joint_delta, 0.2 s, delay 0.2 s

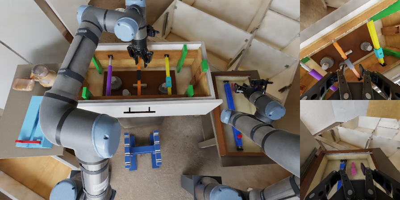R joints -102 -115 -125 18 101 -9, 613 -561 628, 77 2 -64, 3 -100 0, 52. L joints -101 -126 -48 -109 84 16, 632 56 774, -24 -6 -97, -42 -89 16, 52. Camera 148 6 1476, 37 -1 -93, 4 -100 2

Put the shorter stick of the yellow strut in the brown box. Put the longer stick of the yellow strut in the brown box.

R500500500500500500499 L416412611432478216501
